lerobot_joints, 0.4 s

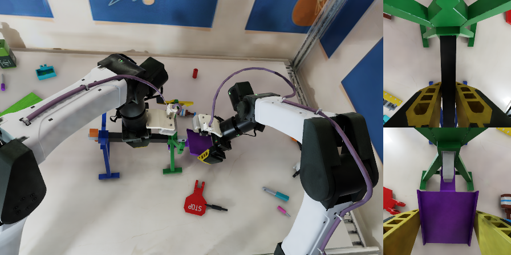R joints 10 113 73 -43 -43 -81, 351 -132 44, -3 69 -72, 100 6 1, 82. L joints -37 123 112 -75 3 50, 339 37 101, 1 -8 -100, -100 -7 0, 18. Camera -1 -2 699, 53 -14 -84, -8 -99 12
{"right_j1.pos": 9.7, "right_j2.pos": 112.8, "right_j3.pos": 72.9, "right_j4.pos": -42.8, "right_j5.pos": -43.1, "right_j6.pos": -81.0, "right_grip.pos": 88, "left_j1.pos": -37.2, "left_j2.pos": 123.0, "left_j3.pos": 111.8, "left_j4.pos": -75.2, "left_j5.pos": 3.3, "left_j6.pos": 49.5, "left_grip.pos": 19}

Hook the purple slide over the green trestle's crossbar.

{"right_j1.pos": 9.8, "right_j2.pos": 114.2, "right_j3.pos": 72.6, "right_j4.pos": -42.1, "right_j5.pos": -43.3, "right_j6.pos": -80.9, "right_grip.pos": 76, "left_j1.pos": -37.2, "left_j2.pos": 123.0, "left_j3.pos": 111.8, "left_j4.pos": -75.2, "left_j5.pos": 3.3, "left_j6.pos": 49.5, "left_grip.pos": 13}
